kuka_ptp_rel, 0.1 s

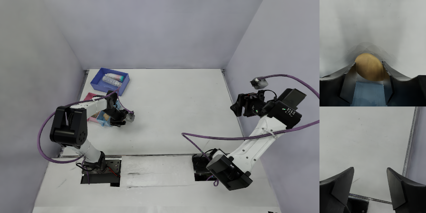R joints -49 59 78 -73 -45 -45, 209 -391 300, 80 16 -57, 19 -98 1, 61. L joints -9 97 54 -48 23 89, 263 228 21, -7 -38 -92, -99 16 1, 40. Camera -125 2 855, 52 -3 -86, -3 -100 2

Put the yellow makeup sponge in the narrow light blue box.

R: GRIP(61.6)
L: PTP_REL {A1 -0.01, A2 0.03, A3 -0.12, A4 0.24, A5 0.00, A6 -0.01}
L: GRIP(0.0)
